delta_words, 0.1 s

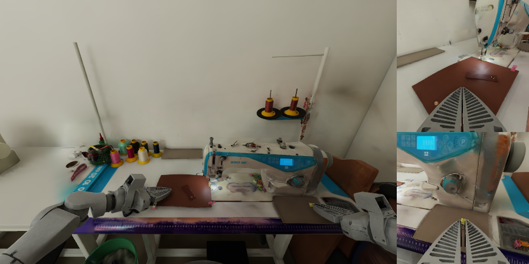R 450 526 412, -19 54 82, 97 1 22, 7. L -136 563 524, 67 44 60, 67 1 -75, 0. Base. Camera 583, 0 45 89, 100 0 0

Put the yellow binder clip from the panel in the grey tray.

R right 12 down 1 close 7 L left 2 down 5 near 1 tipnear 1 B500500500
